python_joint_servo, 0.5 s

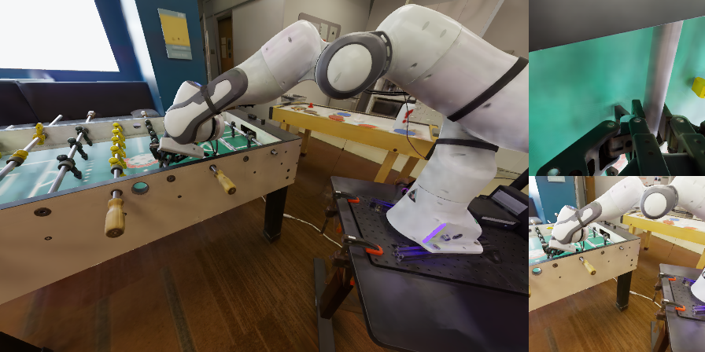R joints -6 66 0 -61 17 159 29, 889 -83 67, 54 6 -84, 64 62 45, 17. Camera 415 423 415, 11 -83 -55, -98 -17 5
arm.servo_j([-0.104, 1.158, 0.006, -1.073, 0.295, 2.773, 0.507])
arm.gripper.move(0.017)

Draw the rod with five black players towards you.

arm.servo_j([0.060, 0.991, -0.131, -1.356, 0.268, 2.800, 0.604])
arm.gripper.move(0.000)
